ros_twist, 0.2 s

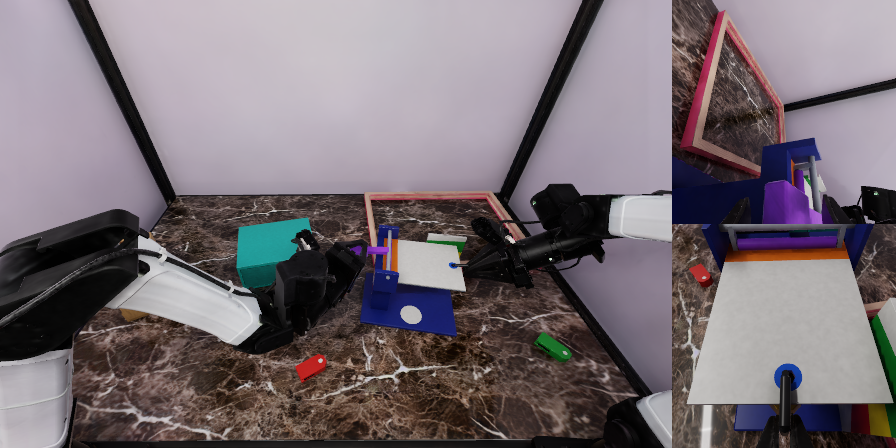R 286 -259 140, 13 80 -59, 98 -18 -2, 6. L 320 -39 157, 83 -55 -12, -5 -28 96, 42. Camera -89 1 581, 76 1 -65, 0 -100 -1

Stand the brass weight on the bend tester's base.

right_twist: {linear: {x: 0.000, y: 0.001, z: 0.001}, angular: {x: 0.02, y: 0.00, z: 0.01}}
right_gripper: {position: 0.000}
left_twist: {linear: {x: 0.000, y: 0.000, z: 0.000}, angular: {x: 0.00, y: 0.00, z: 0.00}}
left_gripper: {position: 0.042}
